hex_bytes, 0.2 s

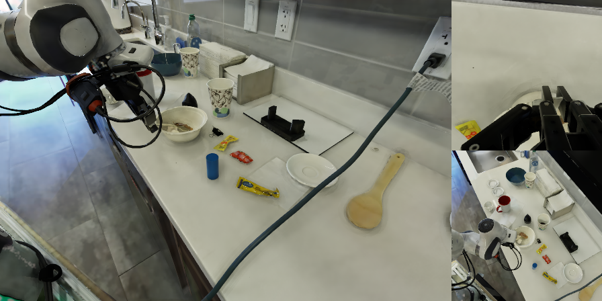R -201 329 498, 20 97 17, -67 1 74, 9. Camera 393, 0 64 77, 100 0 0

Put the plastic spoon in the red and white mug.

7AC8097BA7FD8C37FAFFF
